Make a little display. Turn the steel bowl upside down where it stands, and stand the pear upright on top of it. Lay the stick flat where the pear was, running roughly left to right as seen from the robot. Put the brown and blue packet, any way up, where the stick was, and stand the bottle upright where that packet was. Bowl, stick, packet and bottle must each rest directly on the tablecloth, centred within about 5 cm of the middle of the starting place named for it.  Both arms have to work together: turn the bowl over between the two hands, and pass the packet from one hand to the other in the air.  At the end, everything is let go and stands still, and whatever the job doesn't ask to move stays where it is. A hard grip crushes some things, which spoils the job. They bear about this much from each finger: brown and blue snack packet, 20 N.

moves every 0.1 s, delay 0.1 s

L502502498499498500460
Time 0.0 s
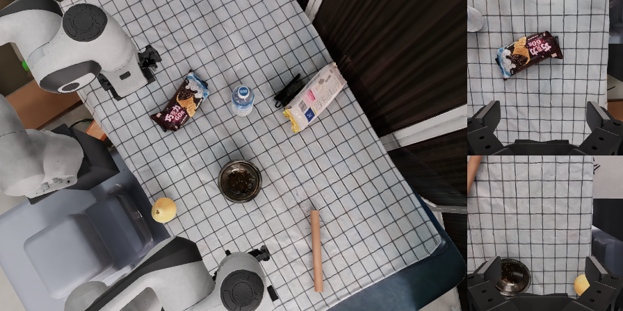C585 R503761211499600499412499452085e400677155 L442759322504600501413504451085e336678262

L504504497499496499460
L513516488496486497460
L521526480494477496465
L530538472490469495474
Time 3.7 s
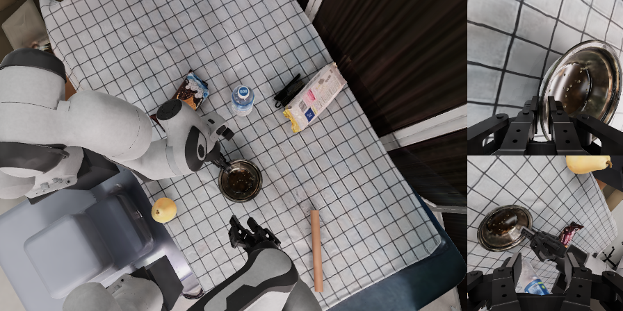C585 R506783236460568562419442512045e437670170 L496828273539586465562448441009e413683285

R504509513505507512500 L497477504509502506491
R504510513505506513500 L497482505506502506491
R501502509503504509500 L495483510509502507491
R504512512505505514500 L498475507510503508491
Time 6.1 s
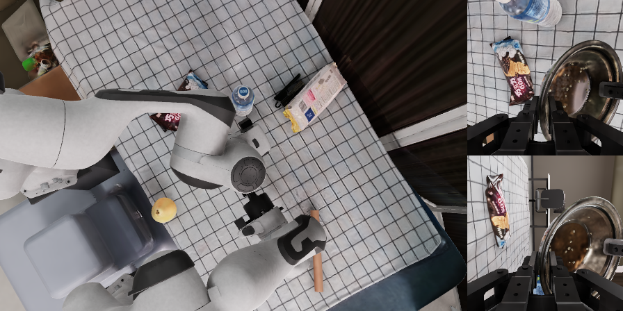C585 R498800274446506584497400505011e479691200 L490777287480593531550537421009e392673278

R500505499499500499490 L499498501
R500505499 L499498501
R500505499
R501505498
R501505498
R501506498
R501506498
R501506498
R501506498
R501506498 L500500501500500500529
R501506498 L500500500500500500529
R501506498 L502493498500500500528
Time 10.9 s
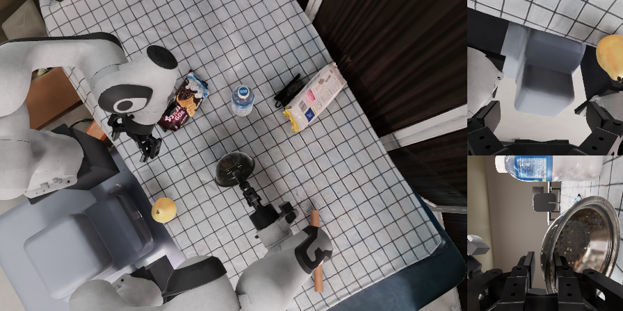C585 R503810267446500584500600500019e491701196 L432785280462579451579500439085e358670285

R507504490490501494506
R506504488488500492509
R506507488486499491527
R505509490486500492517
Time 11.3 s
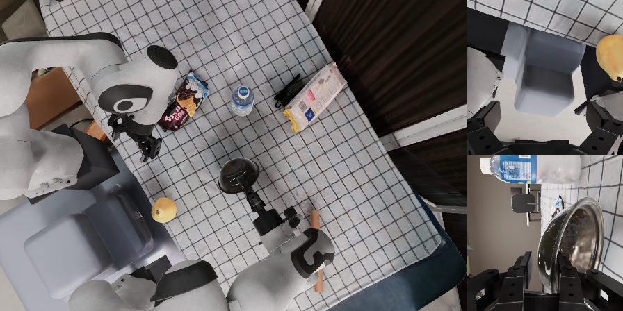C585 R506812262447517583509599486029e486695195 L432785280462579451579500439085e358670285

R504512491486500492519
R503513492486500492511
R503515494486500491521
R502517496486500491512
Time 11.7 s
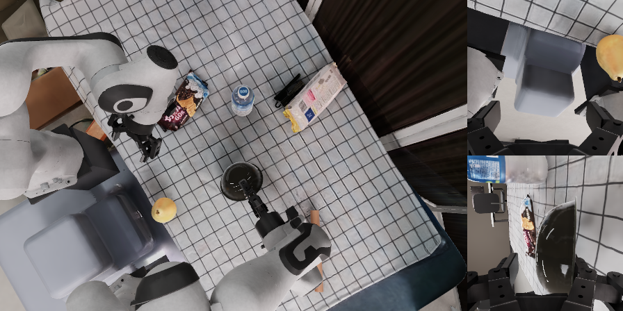C585 R509817258451540577521592466052e479689195 L432785280462579451579500439085e358670285

R500518498486500491521
R500520499486500491512
R498520501487500492518
R497520503487500492511
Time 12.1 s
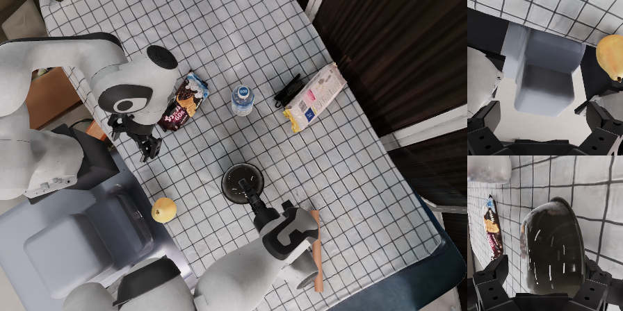C585 R509824257457560567532580449072e474686198 L432785280462579451579500439085e358670285

R497515504491500494508
R498510503494500496500
R499504501
R501503499
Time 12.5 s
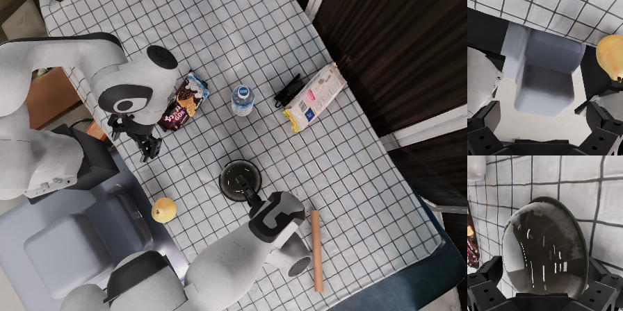C585 R508829259461570560538571441082e471686201 L432785280462579451579500439085e358670285

R500502499
R500502499
R500502499
R501502499
R500502499
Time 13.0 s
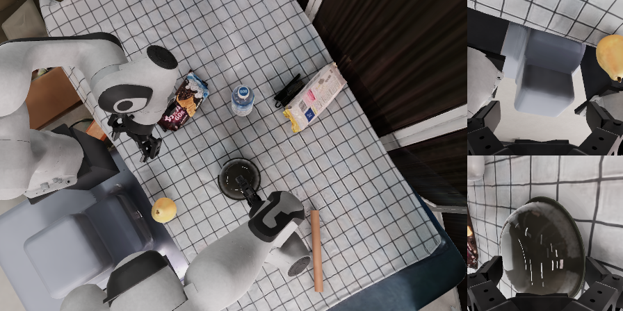C585 R508829258462571560538571441082e471686201 L432785280462579451579500439085e358670285

hold
hold
hold
hold
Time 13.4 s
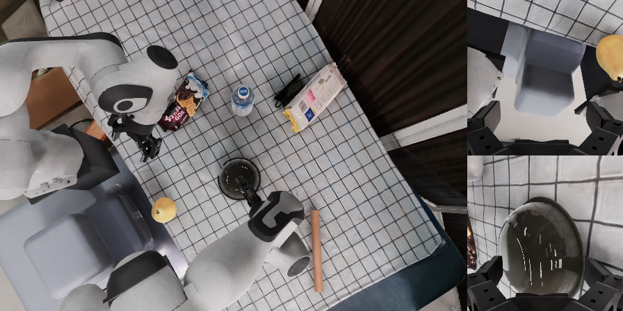C585 R508830258462571559538570440082e471686201 L432785280462579451579500439085e358670285

R502501497 L502502498
R504500495 L503504496500499500500
R509499486 L510513487500496500500
R513498480 L515520480500494499500
R513491480 L522530471500493499500
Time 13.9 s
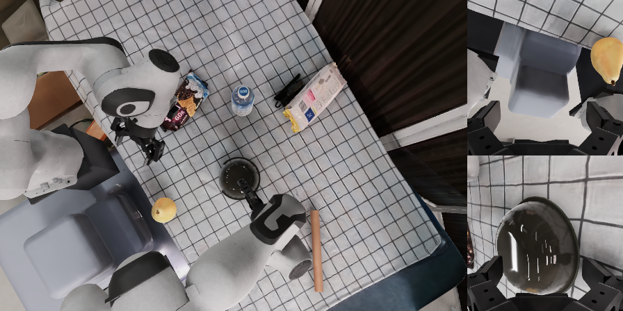C585 R510830255462571559538570440082e471686200 L435788277465579450582500442085e362670285

R510485485 L526534467500491500500
R510468486500500501473 L529536464500491500500
R511456483500500501473 L529536464500491500500
R514463483496505503476 L526530468500492500500
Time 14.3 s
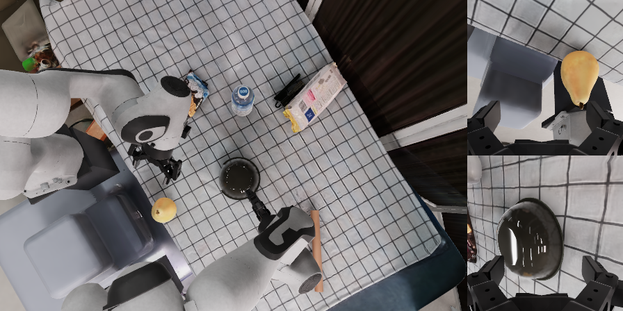C585 R515825249462571559538570440079e471684196 L444800265470579446587500452085e375669284

R513480486491509506486 L523526473499493500500
R517498489484517509495 L515515484499495500500
R526499487478524511500 L509508491
R531498484476529511500 L503501498
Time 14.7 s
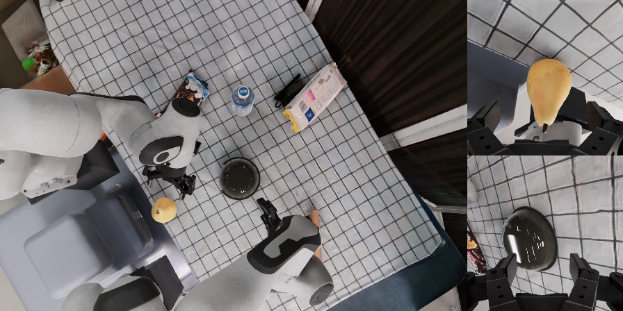C585 R521816242465576555521564426055e465679191 L453812253476579443592500461085e390672281

R530498483476531511500 L502500499
R530500483477533509500
R530500483478533508500
R531500484479534506500
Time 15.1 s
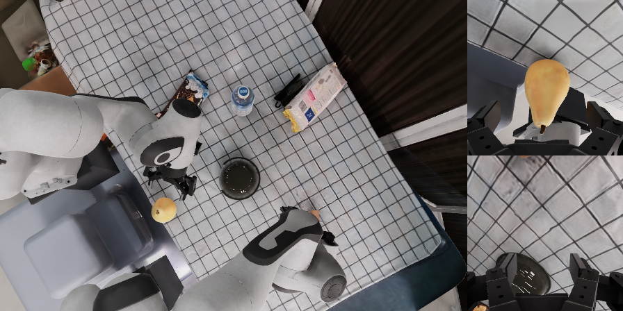C585 R536816234477589538467530411055e465679192 L453812253476579443592500461085e391672281

R532500483480536505500
R532500482481537503500
R531500482481537502500
R531499483483537499500
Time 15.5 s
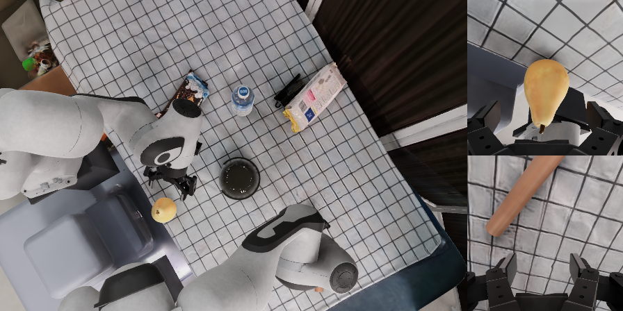C585 R549817226488597521422504438055e467682197 L454812253476579443592500461085e391672281

R531499484484537498500
R526499485487532497500
R522499487489527497500
R514499493494516497500
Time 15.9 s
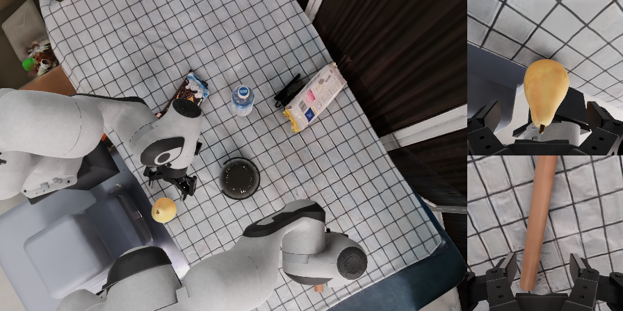C585 R561817220498600504401498484055e468685203 L454812253476579443592500461085e391672281

R507499496496507498500
R502498498499503500500
R501497499
R500498500
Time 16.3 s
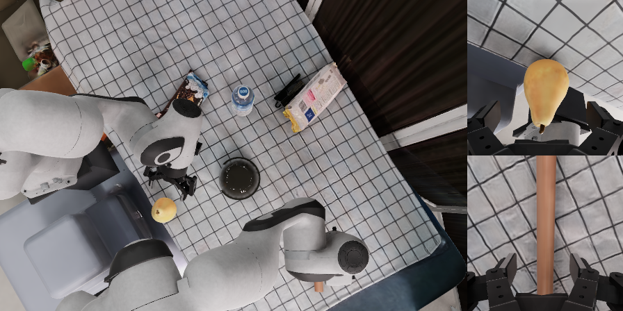C585 R563817218500600500400500495055e469686205 L454812253476579443592500461085e391672281

hold
hold
hold
hold
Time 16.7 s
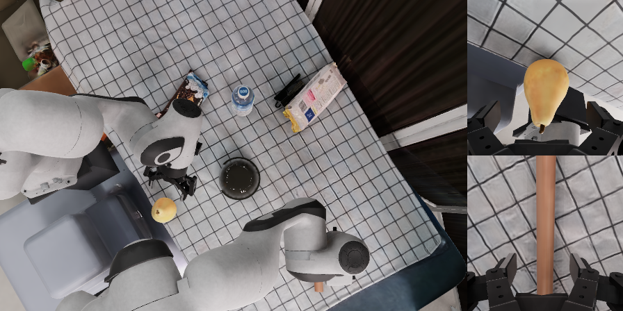C585 R563817218500600500400500495055e469686205 L454812253476579443592500461085e391672281

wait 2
R500502500 L500501499
R500504500 L499503498
R500516500 L497512491
R500526501 L495520486
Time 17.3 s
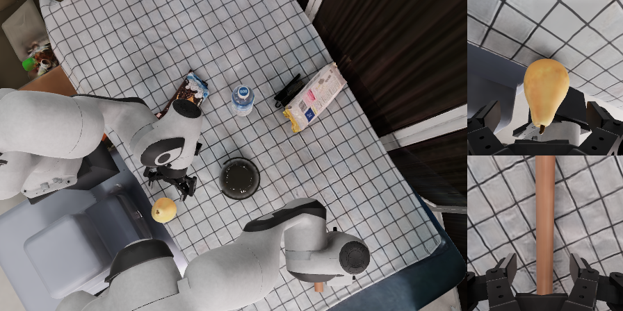C585 R563818218499600500400499496055e469687206 L453813252476578443592500461085e392673280

R501534500 L493527480
R501534501 L493527480501499499500
R501525501501500499460 L494525481
R502518501500500499460 L494524483
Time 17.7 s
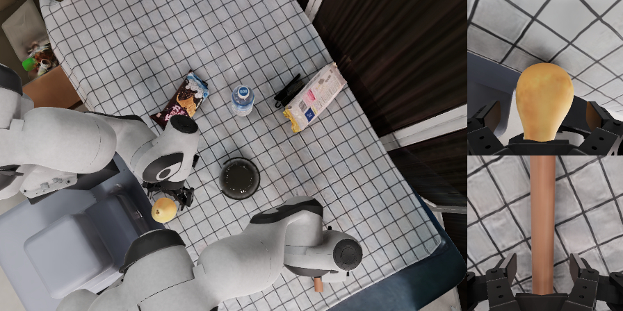C585 R563830218499600500400499496053e474692209 L451823244476579443592500461085e399675277

R502508501500500499460 L496516489500500499465
R501503502500500500460 L499509494500500499465
R501501501501500500468 L500502498500499500468
R500501500501500500476 L500500499500499500477
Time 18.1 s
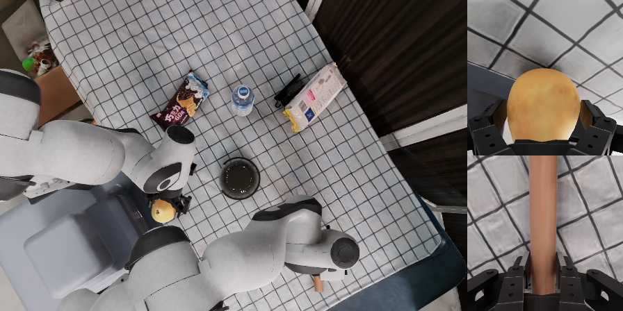C585 R563834218500600499400500496025e476694210 L449829240477579443592500462069e404678275

R500494500501500500476 L500496500500500500485
R500487501500500500476 L499492501501500500487
R499473501 L499474501501500500487
R497465499 L498458501500500500487
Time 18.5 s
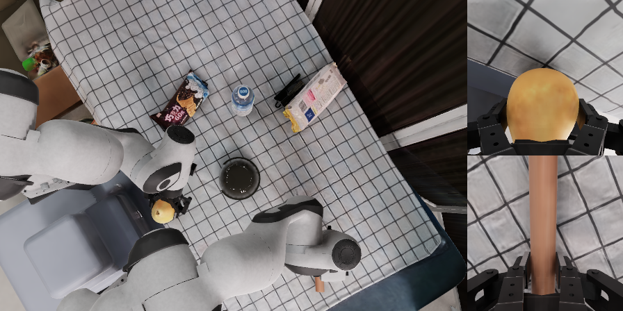C585 R563830218500600500400500496025e474692209 L449827240477579443593500462063e402677275

R487473498499497501490 L502460503
R477487496498495502490 L506475507
R463499496498493502490 L522494513
R456499496498491503490 L536498517
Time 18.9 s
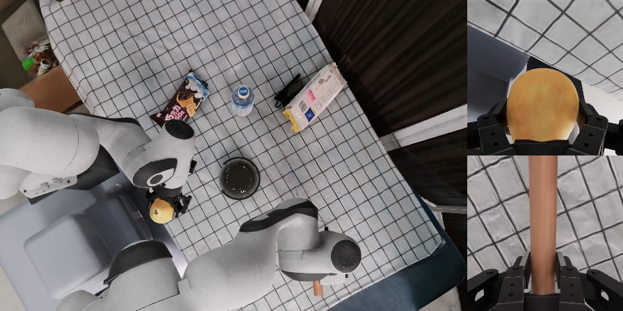C585 R559821218498600499400498492025e469686205 L451814240478579442593499462063e390672278

R450496495498489503490 L547500522
R451496494498489504490 L548500523
R451497495498489504490 L550499522
R451498494498490504490 L550499522
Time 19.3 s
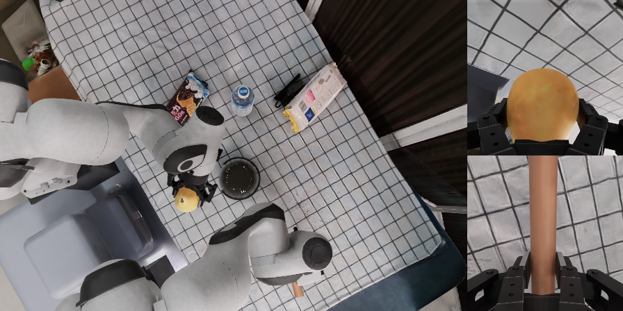C585 R539821216493600496403492477025e460679198 L468814248478579442593499463063e401676279

R451497494498490504490 L550500523
R450497495499490504490 L549500523
R450496495499490504490 L548499523
R451497495499490504490 L547499522
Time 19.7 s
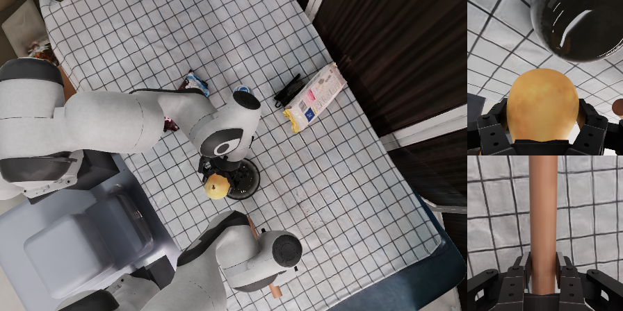C585 R515820214486599491410484460025e451673185 L492814259478579442593499463063e416685282

R454498498499491504490 L536499517
R456499501499492504490 L525500511
R463500509500495503490 L509503505
R469500514500497501490 L502506503
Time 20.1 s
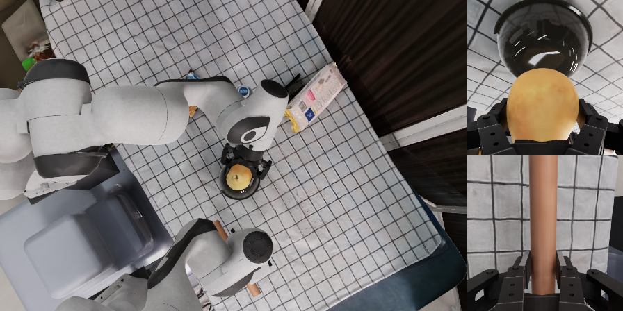C585 R496819213481598488417478449025e445670175 L505814264477578442593499462063e425692284

R475501520 L499508502
R475503522 L500509502
R475503522 L501507501
R476503521 L501505500
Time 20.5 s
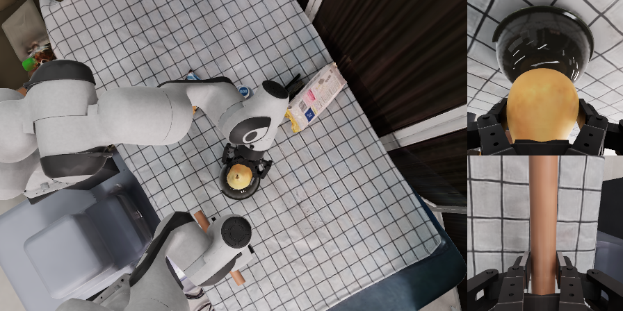C585 R486819220481597488418477447025e443670174 L505817265477579443593500462063e426694284

R476503521 L501502500501500500522
R475503522 L501501501501500500522
R475504522 L500501501501500500522
R476504522 L500500501500500500513
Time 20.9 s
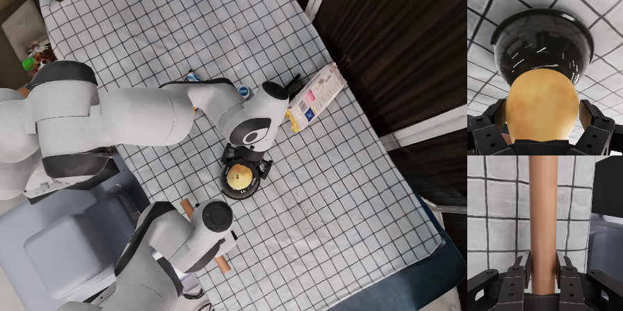C585 R476820229481597488418477447025e441670176 L505819265477579443593500462071e427694284

R476504521 L500499501500500500505
R477503521
R480503518 L502492506
R484502515 L504485511
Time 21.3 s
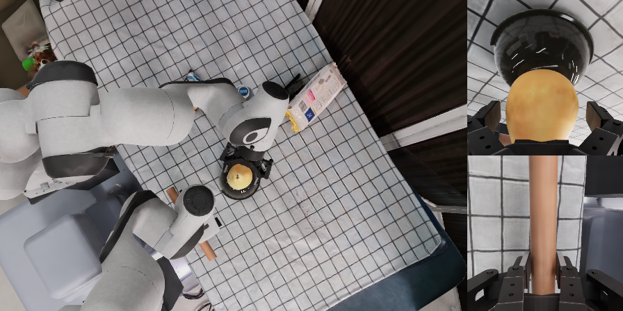C585 R466822237481597488418478447025e440670181 L505819265477579443593500462085e427694284

R492502509 L508468523
R496501505 L511458530
L510462527
L507473519
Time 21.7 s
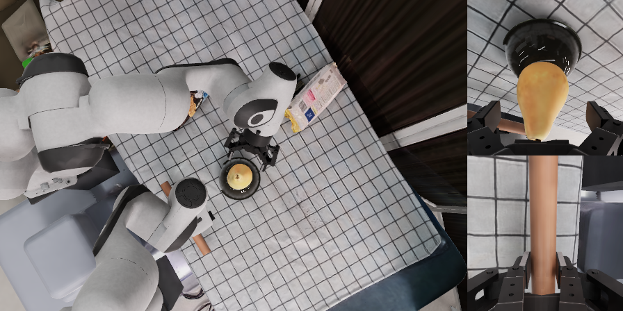C585 R462822241481597488418478448025e439670184 L509805275477579443593499462085e425692287

L502492506
L501498502
hold
hold
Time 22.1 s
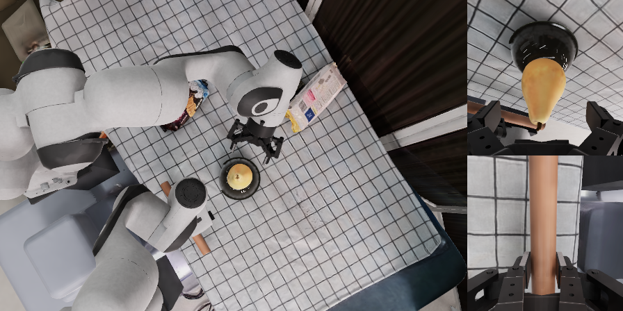C585 R461822241481597488418478448025e439670184 L511801278477579443593500462085e424692288

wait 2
R496500504 L498499502
R491501508 L496499503
R479503518 L486494511
R471505526 L477490519
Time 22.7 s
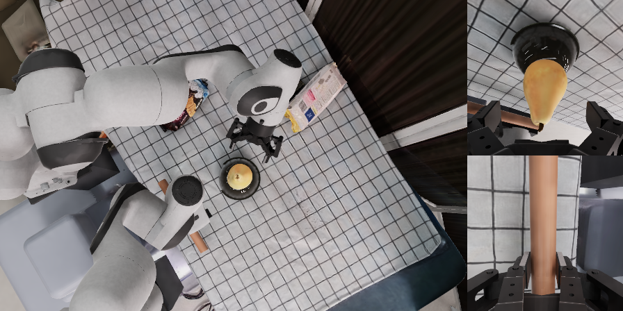C585 R460822243481597488418478448025e439670184 L510801278477579443593500462085e424692288

R475511522 L467485529
R486516513 L463484531
R499520503 L461485531
R500519502 L461485531
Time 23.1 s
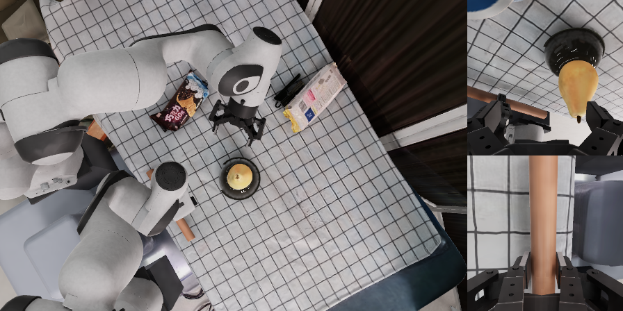C585 R450828251481597488418478448025e437673195 L497795291477579443593500462085e414684291

R500514501 L463493531502501496500
R500509500 L465501530503502492500
R501504501501500500522 L467518526506502486500
R500502501500500500522 L469528525507503482500
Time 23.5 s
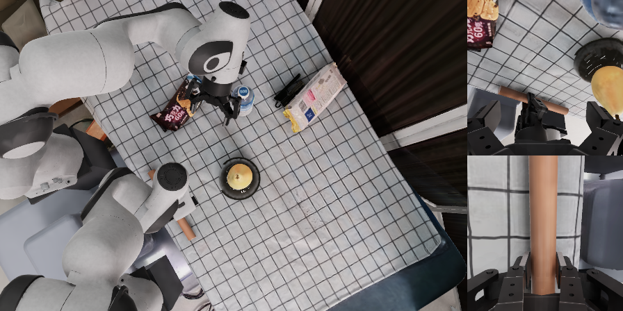C585 R450833251482598488418478448025e437675202 L482793304482582446592494460085e402678292

R501501500500500500522 L470536524509504480500
R501500500500500501514 L471536523510504480500
R501490500500500500505 L473536524511504480500
R501480500 L471536524512504480500
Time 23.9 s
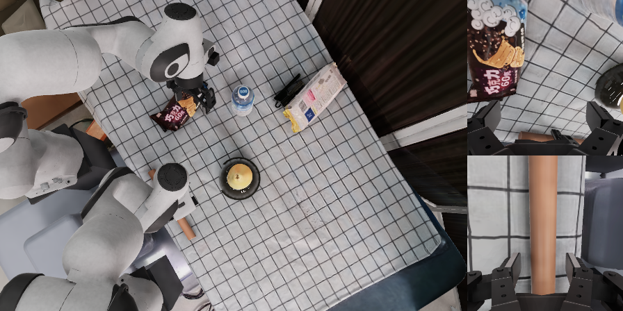C585 R450833251481598488418478448046e437675201 L470807315504591459584475452085e392673292

R500465500 L473534523512504482500
R500458498 L475532522511504483500
R505471508501505501460 L484522514508503488500
R510486519502511502460 L490516511506502492500
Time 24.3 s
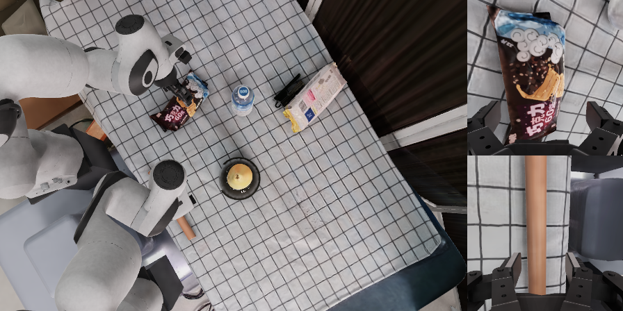C585 R450820252481598489417478449044e437671189 L459820325524593473573464442085e390673292

R519499540503519505460 L498506503503501496500
R523498555504526507467 L500502501
R525497562505528509476
R522499558504528510486
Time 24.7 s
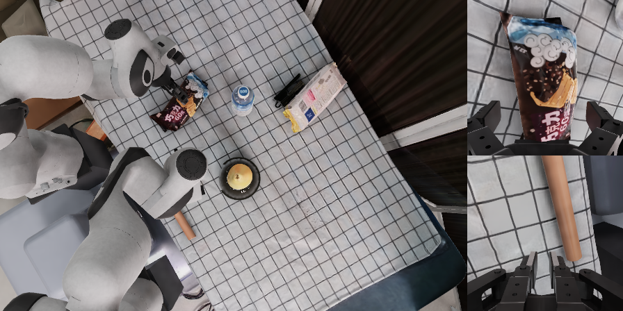C585 R458817270473596502406474477009e439673196 L458823327529593476570463440085e392674293

R520505555504530512500
R520509554504531515500
R521513553503532518500
R522513555502533520500
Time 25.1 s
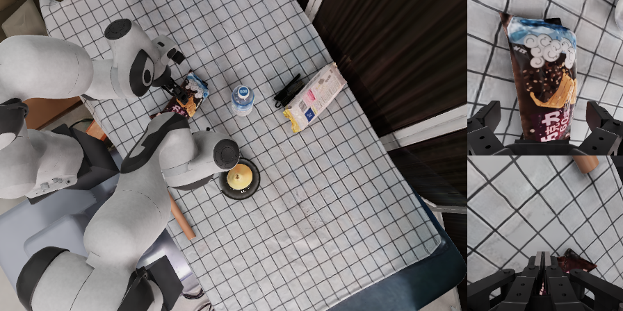C585 R466820293461589522412456519001e443681212 L458823327529593476570463440085e392674293

R518511549501528518499
R515510540500522516499
R508504523500513510499
R505500511501505505499
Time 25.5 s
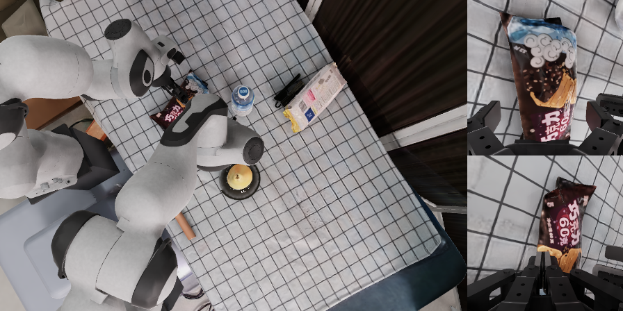C585 R472825310453579539437439548001e450690223 L458823327529593476571463440085e392674293

R501498501
R500498500
R501498500
R501498500
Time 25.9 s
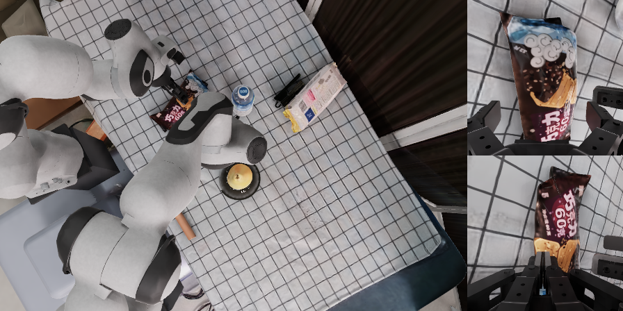C585 R473825312451577541442436550001e452692225 L458823327529593476571463440085e392674293

hold
hold
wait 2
R500504499 L499505500
R499508499 L499510500
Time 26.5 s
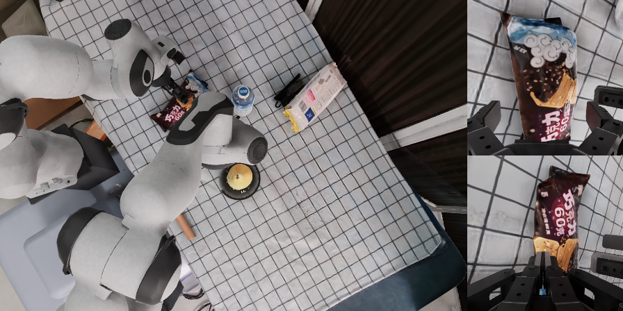C585 R473825313451577541442436550001e452692225 L458823327529593476571463440085e392674293

R498516500 L499518499
R498520501 L502521499500501500500
R499518502501501499499 L502518499
R500513502 L502514501
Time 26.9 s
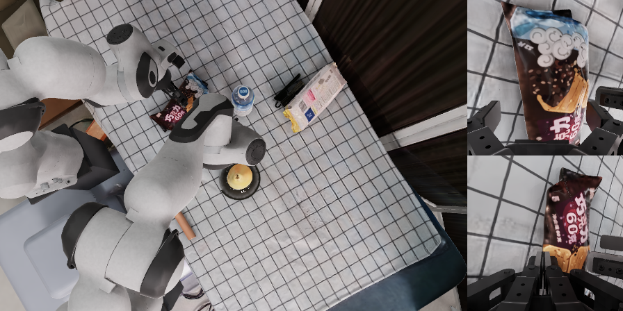C585 R472831312451577541442436550001e453694227 L457830326528593476570463439085e399676294

R499505504 L501508501
R497503505 L501507501
R495501507 L501505501
R493502508 L501505501
